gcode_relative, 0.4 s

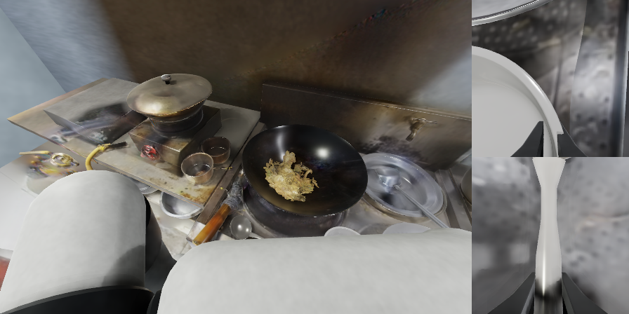R 49 -490 71, 49 -2 -87, 6 -100 5, 15. L 157 -280 51, -12 -67 -74, -95 30 -11, 8. Base. Camera 65 55 678, 68 0 -73, -3 -100 -3

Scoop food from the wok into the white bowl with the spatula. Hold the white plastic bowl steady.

T1 G91 G1 X1.9 Y0.9 Z5.8 A0.2 B-0.1 C-0.4 S0.0
T2 G91 G1 X1.6 Y0.1 Z4.0 A-0.3 B-0.2 C0.4 S0.0
